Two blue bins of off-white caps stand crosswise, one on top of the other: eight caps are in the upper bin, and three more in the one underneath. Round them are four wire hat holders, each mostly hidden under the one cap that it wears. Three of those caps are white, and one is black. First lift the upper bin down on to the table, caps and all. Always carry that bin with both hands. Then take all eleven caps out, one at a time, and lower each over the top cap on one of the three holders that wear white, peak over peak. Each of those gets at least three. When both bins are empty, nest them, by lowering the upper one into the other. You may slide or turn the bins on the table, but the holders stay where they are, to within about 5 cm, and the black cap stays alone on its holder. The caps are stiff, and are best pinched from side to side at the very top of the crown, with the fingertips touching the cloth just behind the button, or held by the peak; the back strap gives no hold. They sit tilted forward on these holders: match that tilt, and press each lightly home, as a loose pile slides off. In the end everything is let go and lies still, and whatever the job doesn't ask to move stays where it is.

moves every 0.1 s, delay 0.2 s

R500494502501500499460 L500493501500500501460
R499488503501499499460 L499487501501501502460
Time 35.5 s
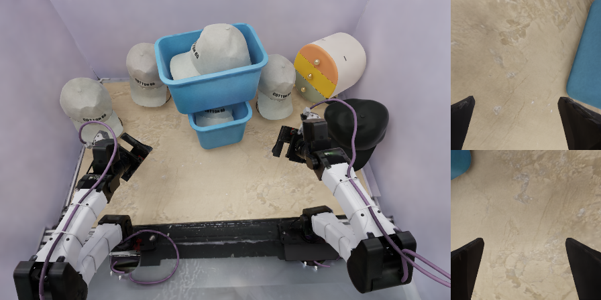C560 R550691359484572568595529492090 L424695358499563578564441548090

R499471509503499497468 L498467504503502505468
R497452515506498496495 L497446508505503508494
R496436522509497495500 L497430511507505512500
R497431522510496493500 L497426510506506514500
R498434521509496492500 L497431507504505515500
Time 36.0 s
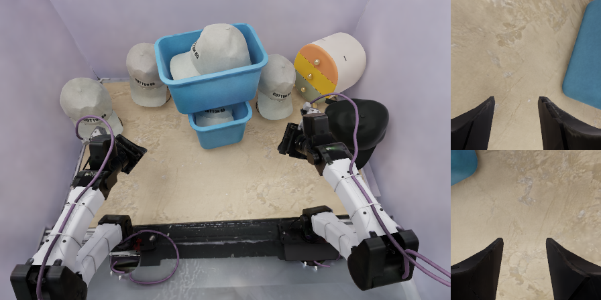C560 R549681362483570570596529494047 L424683360498560580567442546047

R498436520508496491500 L496436506502505516500
R498438522508496491500 L497438506501505517500
R498438523508496490500 L498436507502505517500
R497438525508495490500 L500435509502505518500
R495438526508495490500 L501435510503504518500
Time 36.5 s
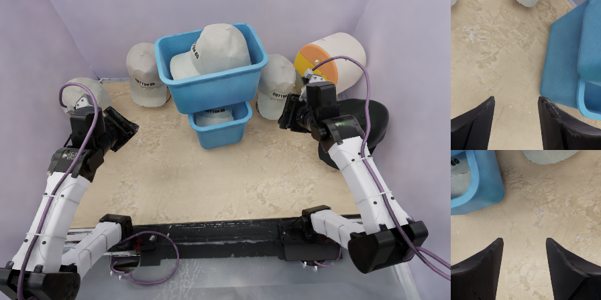C560 R546656372484562577597523502047 L424655364495554584579450537047

R494440529508495491500 L503437513502504518500
R493443530509495491500 L505439515502503519500
R491447535509495491500 L512445521501502519500
R489450538509495491500 L518449525501502519500
R487459539508495492500 L521467527500500517500
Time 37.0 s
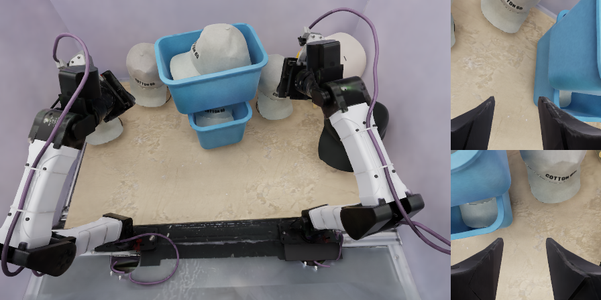C560 R542635383483555582598516510047 L429632371492549587588462530047

R487470538507495493500 L521483527499498515500
R489478534506495494500 L519494524498497513500
R488481535507495494500 L520495525499497512500
R487482535508495495500 L520494525500497511500
R485484533508495495500 L519495523501498511500
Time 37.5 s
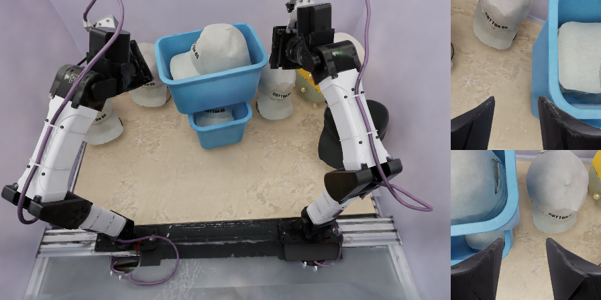C560 R536622400481549585598508517047 L442622385487549586594478527047

R488485526507495496500 L513496517501498509500
R490490522508496497500 L507498511502498510500
R492494517507496498500 L503497507502499510500
R493496515508497498500 L502496505503500509500
R492496515508497499500 L503496507503500508500
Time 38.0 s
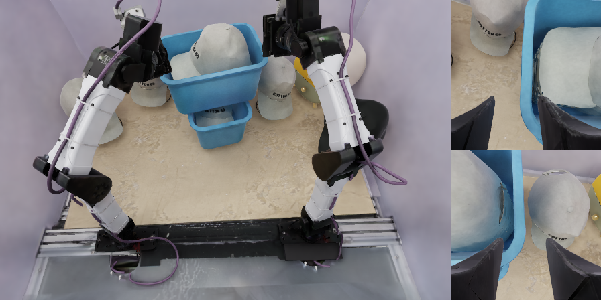C560 R532622409480548586598504521047 L449624392482549585595487528047

R492496515508497499500 L503496507504500507500
R492492513508497500500 L504496508504500506500
R492489513509497500500 L505496509504500506500
R493491512508497500500 L504498509504500506500
R492493512508497499500 L505500510503500506500
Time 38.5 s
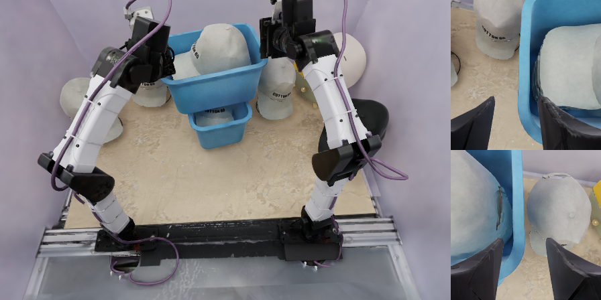C560 R531626413479547586597502522047 L450625393479548585596495526047

R493492510507497500500 L504498508503500505500
R494490508507497500500 L503497506503499503500
R494488506506498500500 L501496505503499502500
R495488505506498500500 L501494504503499501500
R495489505505498500500 L501494504503499501500
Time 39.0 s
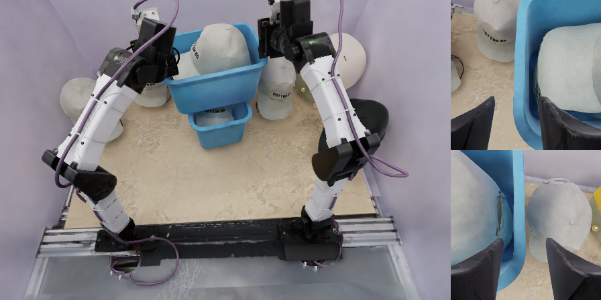C560 R530627415479545587597501523047 L451626395478547586597499526047

R496489505505498500500 L501494504503499501500
R496490504505498500500 L501494503503500501500
R497491503504499501500 L501494502
R497493502503499501500 L500494501
R499496501 L499496500
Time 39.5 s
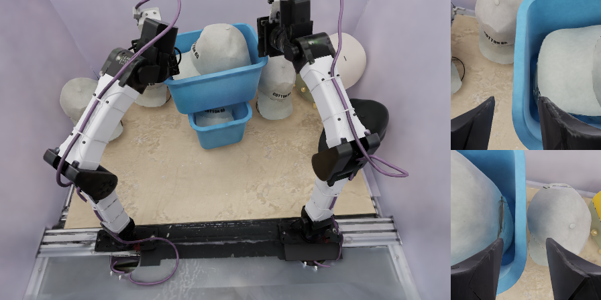C560 R529625416477542588597500525047 L452626396477545586597500526047

L499498499
L499498499
L499499499
L499499498
L499499498
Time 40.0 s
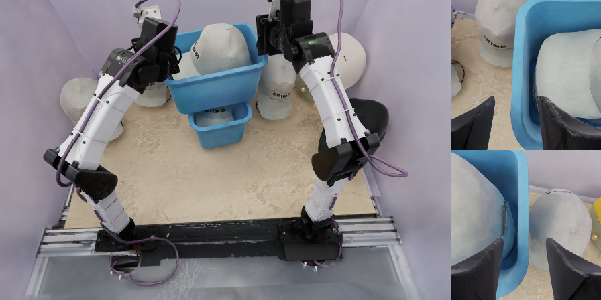C560 R529624416477540589597500526047 L452625396477544587597500526047

L499499498
L499499498
L499499498
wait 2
R498504508 L497503508
R496508517 L495508517
R493515526 L494515526
R492520530 L494520530
R492521528 L496523531
R495512519 L501519525
R496506514 L504521523
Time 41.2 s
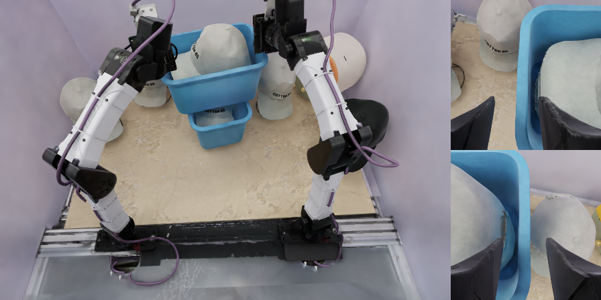C560 R527628423477541588597500526047 L449626400476543587596499527047

R497502512 L505523520498502500500
R497503512 L503525519498502501500
R497508512 L502524518497502501500
R496510512 L501520517
R497511511 L501516516
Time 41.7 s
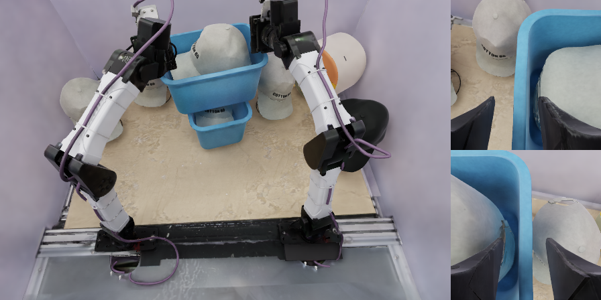C560 R525631427476540588597500526047 L448631406477543587597499526047

R497512510 L501519517
R498512510 L502521516
R498511507 L502520514
R498511506 L503518512
R499511504 L503517510
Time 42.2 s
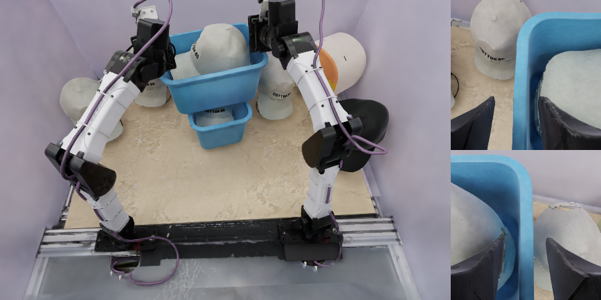C560 R524632430476539589597500526047 L448631408478542588597498525047

R499512504 L502517509
R499511504 L502517509497501501500
R499511504 L502516508
R499511503 L501510505
R500510502 L501503502
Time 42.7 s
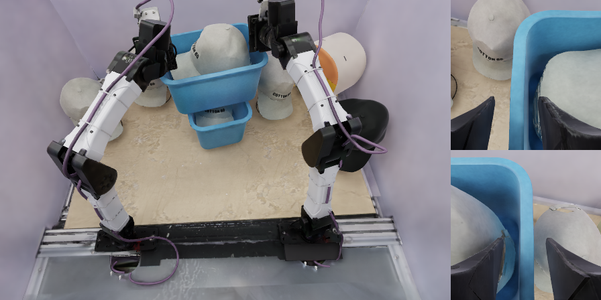C560 R524632430476539589597500526047 L448634409478543588597499525047

R500507501 L500498500
R500502500 L499497499
L499497499
L499498499
L499498499
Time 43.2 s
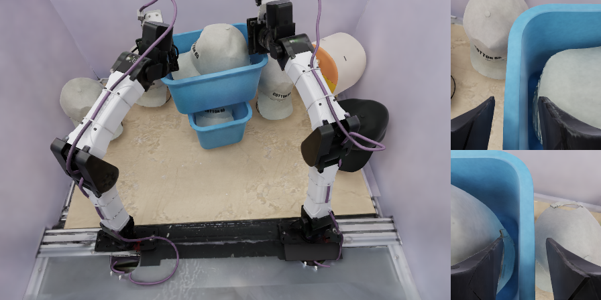C560 R524635431476541588597500526047 L448636411478544587597500524047

L499498499
L499498499
L499498499
L499498499
R500499499500500500460 L499498499500499500460
R500499499500500500460 L499498499500499500460
R500499499500500500466 L499498499500499500467
R499499499500499500486 L503498499500501500484
R500499499500500499485 L502498499500501500484
R500499499501500499485 L502498499500501500484
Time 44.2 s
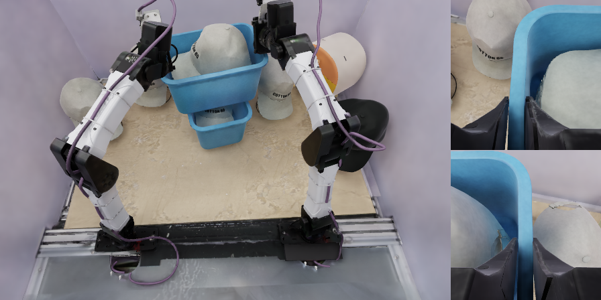C560 R524635431477540588597501525016 L447636411477544587597499526017

R500496497 L502494497
R500492495 L502491495
R500483489 L501482489
R500474484 L500473485
R501474484 L500474486
R501475488 L500477490
R501476494505500498490 L500481496505500500490
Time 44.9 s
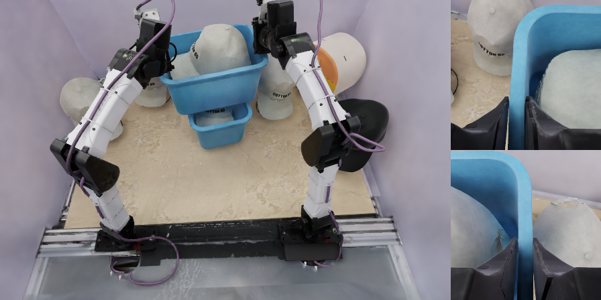C560 R524635428476544587597503525016 L447634408478548585597500525016

R501476497506500498490 L500482499506500500490
R501476497506500498490 L501482500506500500490
R501476498506500499490 L500482500506499500490
R500477499507499499490 L499482500506499501490
R499478500507499499490 L498483500506499501490
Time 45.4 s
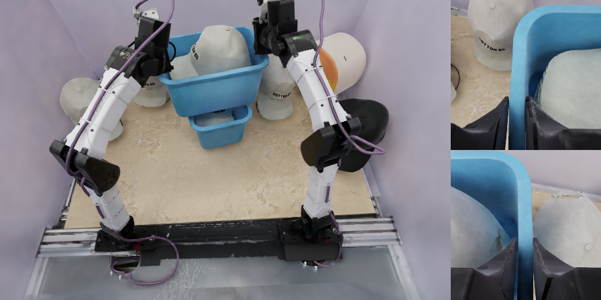C560 R524634427477546586597503525016 L448634407479549585597500525016

R498481501507499500490 L497485501505499501490
R498483501506499500490 L497487501505499501490
R497485501506499500490 L497488501504499501490
R498486500505499500490 L497490501503499501490
R498489500504499500490 L498492501
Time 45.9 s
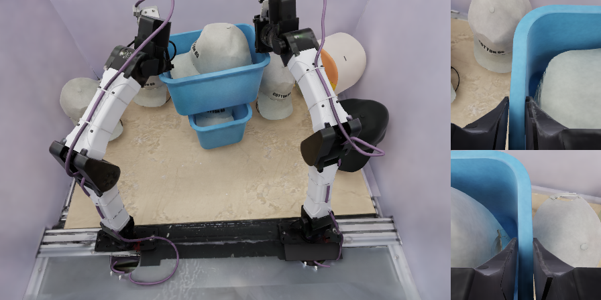C560 R525632427477544587597502524016 L448632407478546586597499525016

R500491499503499500490 L499496501
R501493499
R502495498
R502495498 L501502500
R502495498 L501502500
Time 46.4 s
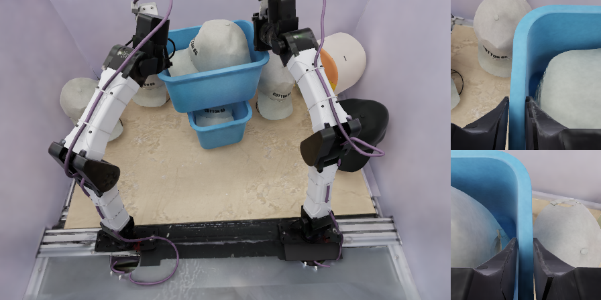C560 R524630428477542588597501525016 L447629407477544587597501525016

R502496498 L501502500
R502496498 L501502500
R501496498 L501502500
R501496498 L501502500
R501497498 L501502500
R501498498 L501502500
R501498499 L500502500
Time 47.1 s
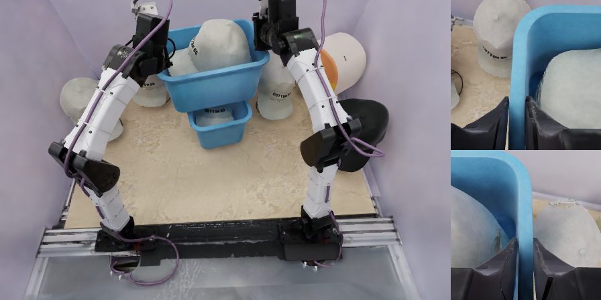C560 R524630428477541588597500526016 L447629407477544587597500525016

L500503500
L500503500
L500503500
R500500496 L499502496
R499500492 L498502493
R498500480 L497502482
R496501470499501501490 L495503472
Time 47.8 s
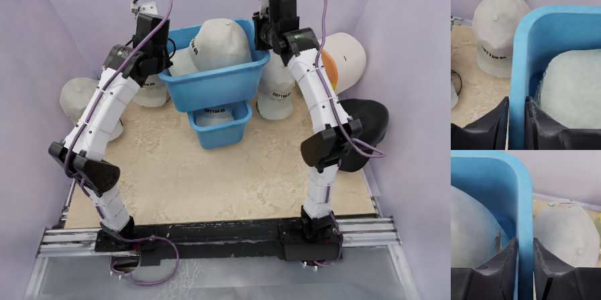C560 R525629427477540589597499526016 L448629407478543587597499525016

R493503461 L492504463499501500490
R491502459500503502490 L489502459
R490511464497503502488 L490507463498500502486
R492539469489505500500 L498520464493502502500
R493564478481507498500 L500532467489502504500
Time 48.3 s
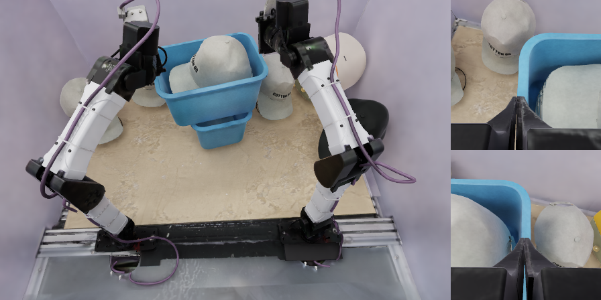C560 R524615411473528592596498529000 L445622394479538590597495525000

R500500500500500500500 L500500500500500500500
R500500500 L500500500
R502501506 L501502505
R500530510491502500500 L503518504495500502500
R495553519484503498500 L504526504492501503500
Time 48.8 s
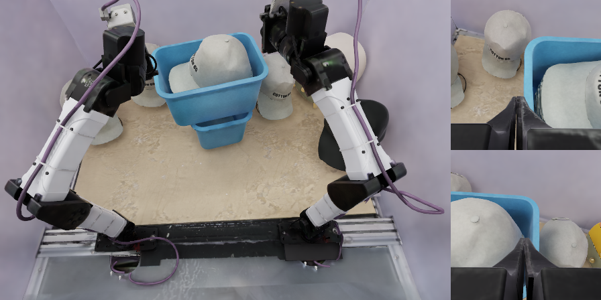C560 R523598398470511595595496531000 L444613386481529594597490523000

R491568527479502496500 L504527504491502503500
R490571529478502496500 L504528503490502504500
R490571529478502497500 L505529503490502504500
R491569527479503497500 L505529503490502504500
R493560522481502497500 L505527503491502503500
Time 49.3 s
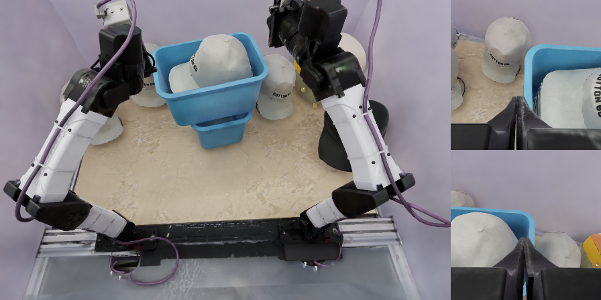C560 R525592395469504595595496531000 L444612386480527594597489523000

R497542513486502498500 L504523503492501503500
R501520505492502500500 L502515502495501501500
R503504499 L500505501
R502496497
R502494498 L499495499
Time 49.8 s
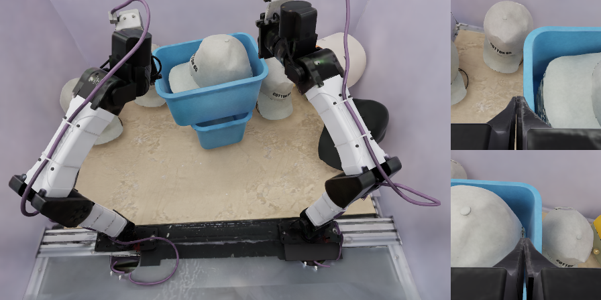C560 R522610402471523593595498530000 L445620387481536592598495522000

R502493498 L499495499
R502493499 L499495499
R502495500502500500540 L499496500501499499540
R502496502501500500540 L499497501501499500540
R502500506498501499539 L500499504500499500539
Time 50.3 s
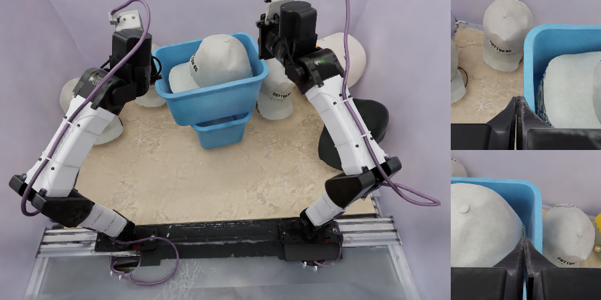C560 R522611402471524593595499530007 L445620387481536591597494522007

R501505510496501499508 L500502506498499500508
R500513517493501498505 L501506511497499501500
R500526522489501497500 L503509514495499501500
R500537526486501497500 L505514515495499501500
R499542527485500497500 L505516516494499501500
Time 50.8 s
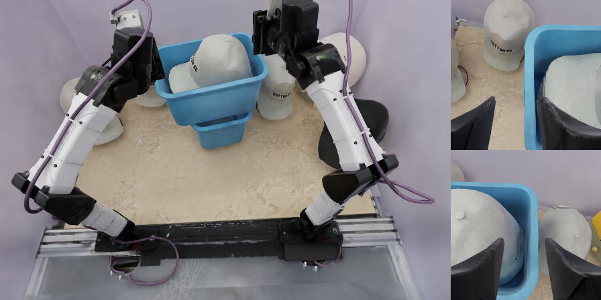C560 R523610404473525593596499528046 L445621389480538591597495523046

R498541523486500498500 L504518514495499500500
R497536518489499499500 L504516513496500500500
R496530513492498500500 L503513511
R496518508495498500500 L503508508499500500500
R496517508497498500500 L504510508
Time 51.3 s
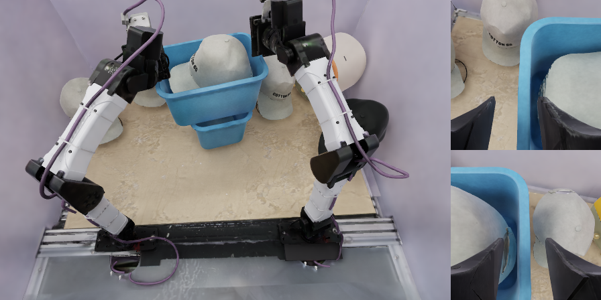C560 R525623414478540589597498524046 L446628394478544587597498525046

R495521509497498500500 L505510508
R495523510497498500500 L505511508
R495521510498498500500 L504509509500500499500
R495515510 L504507509
R494512511 L504506509
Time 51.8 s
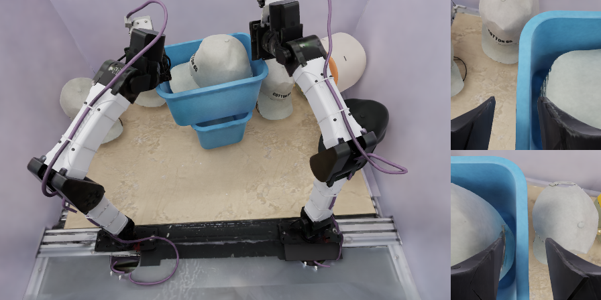C560 R525628415479544587597498524046 L446632395478546586597499525046

R494511510500498501500 L504507509
R495508509 L505508508
R495506508 L504505507
R495507508 L503502507
R494507507 L503501506
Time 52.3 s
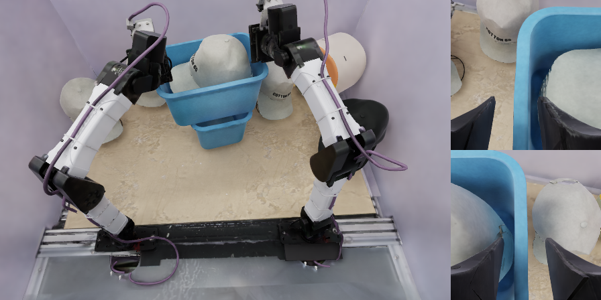C560 R525631416479545587597498524046 L446634396478546586597499525046

R494508507 L503500506
R494508507 L503501505
R494508507 L503501505
R495508506 L502502504
R497506505 L501502502
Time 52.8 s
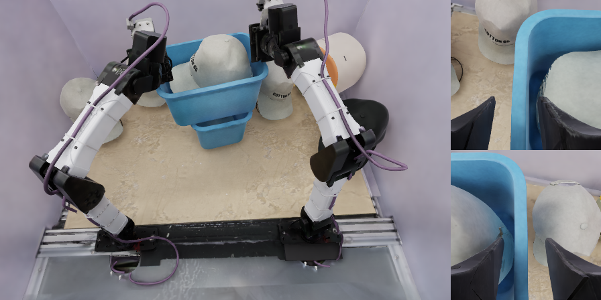C560 R525631417479544587597499524046 L446634397479545587597498525046

R498503503
hold
R500497500
R501498499
R501498499
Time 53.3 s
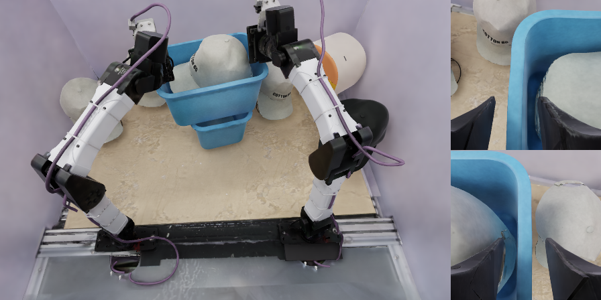C560 R523634418477545586597499526046 L447635398479545587597497525046

R501498499
R501498499
R501498499
R501498499
R501498499
R501498499
R501498499500500500460 L500499499500500501460
R501498499500500500460 L500499499500500501460
R501498499500500500467 L500499499500500501468
R499498498500500500486 L501499499500501500486
R500498498500500500486 L501499499500501500485
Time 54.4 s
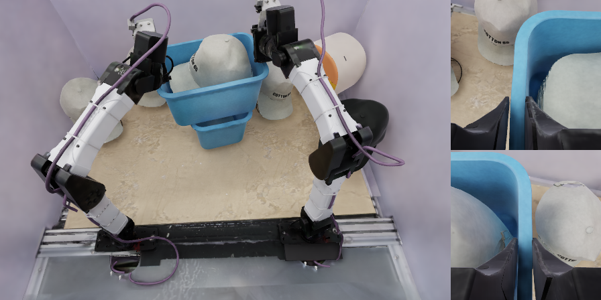C560 R524634418477545587597500526015 L447634398478545586597498526016

R500499499500500500486 L501499499500501500485
R499495496 L501496497
R500491494 L501492495
R500482489 L501483490
R499473484 L500473485
R499474486 L498474487
R498476492505499500490 L497477492
R498478499507499500490 L495481497504498501490
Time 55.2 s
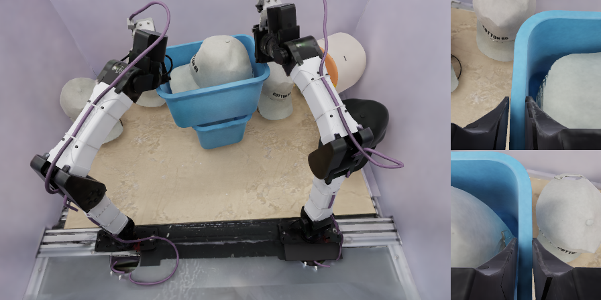C560 R524633415478549584597501525015 L447633396480548585597497524016

R498477501508499500490 L495481500505497501490
R498476502509499500490 L495481501505497501490
R498476502509499500490 L495480501505497501490
R499477502509499500490 L496482501505497501490
R499477502509500499490 L496484501506498500490
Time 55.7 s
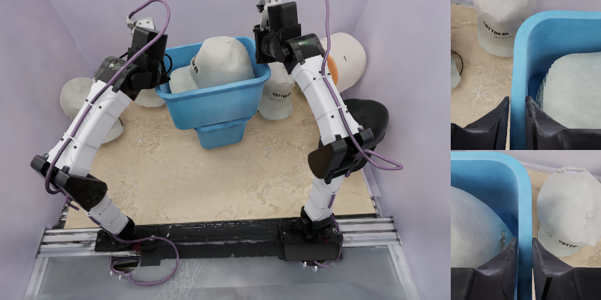C560 R525633414477551583597502525015 L447632394480550584597498524016

R500478502508500499490 L497486502506498500490
R501480502508500499490 L497489502505498500490
R501482501507500499490 L497490502504499500490
R500487501505500500490 L496492501503499500490
R500490499504500500490 L497494500
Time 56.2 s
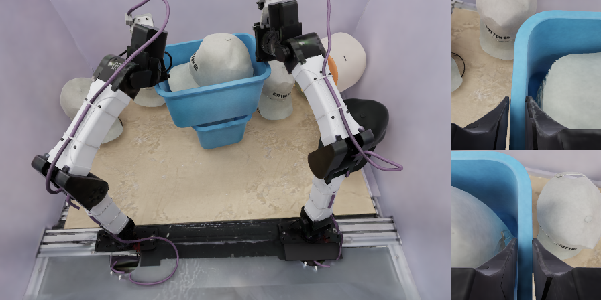C560 R524630414477548585597501525016 L447630394479548585597498525016

R501491498 L498496499
R501493498 L498497499
R501496499 L498499499
L499501499
L499503499
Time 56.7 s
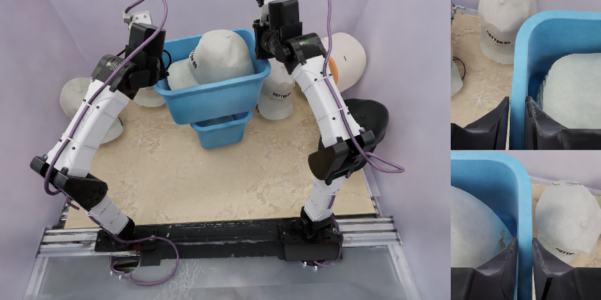C560 R524627414477545587597499525016 L447627395479545587597497525016

L500503499
L499503499
L500503499
L500503499
L500503499
R498502500 L500503499
R498501500 L500503499
R498501500 L500503499
R498501496 L500502495
R498501492 L499502492
R497501481 L497502481
R497501472 L494502472
R494501461 L492502461
R493501456498502500490 L491502456
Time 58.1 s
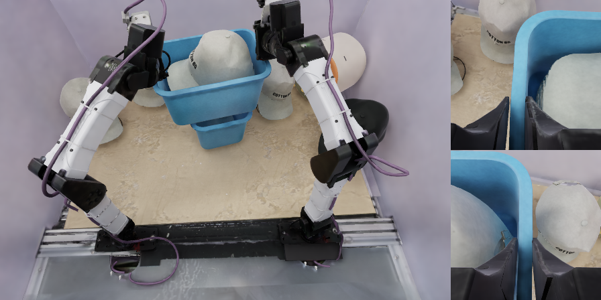C560 R524627412477544587597500526016 L447627392479545587597497525016

R494504462498503500490 L492504462
R495508463496503500490 L492508463497499501490
R496514462495504500490 L493512464496500501490
R496517462494504499490 L493516465495499502490
R495517458493505499490 L492516462495500502490
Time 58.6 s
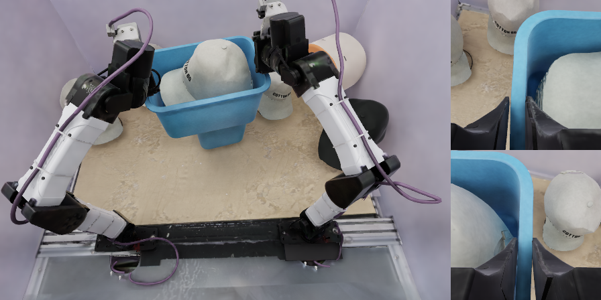C560 R522622395475540588596499528016 L444623376481542588597496523015

R495516457493505499490 L491515461495500502490
R495518457493506499490 L492516463494500502490
R495521456492506499490 L491518463493500503490
R495524456491507499490 L491520464493501503490
R495526457490508498490 L491522466493501503490
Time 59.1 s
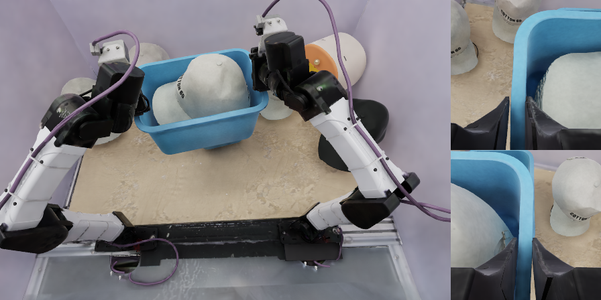C560 R519621377475539589596501527016 L441622359484542589598494520015

R492530458490510498490 L489524470492502504490
R491534458489511497490 L487525474492503505490
R491537459489513497490 L487527477492504506490
R494543460489514496490 L490533481492505506490
R497549460489515496490 L494539485492506506490
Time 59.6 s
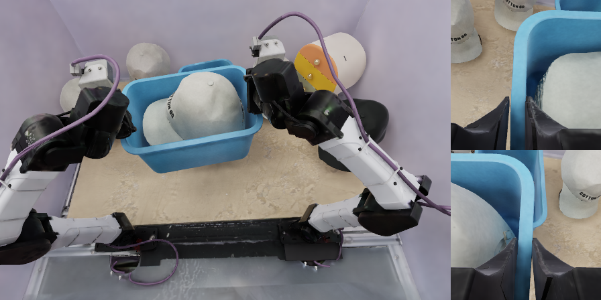C560 R514622360478539589597503523016 L436624346489543589599493515015

R499554462489515494490 L496543488493507506490
R505559466491514493490 L504547490494507507490
R510561469493513492490 L509549492496507507490
R515563472495513492490 L512550493497506507490
R521559475497513492490 L518552496497505506490
